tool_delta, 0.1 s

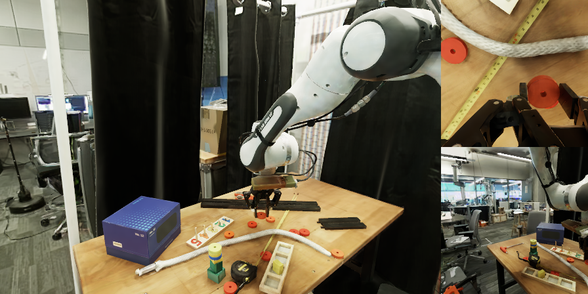R 143 457 792, 0 100 2, -99 0 -12, 36. Camera 531, 0 25 97, 100 1 0

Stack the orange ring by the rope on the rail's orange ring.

R443457501500502499465
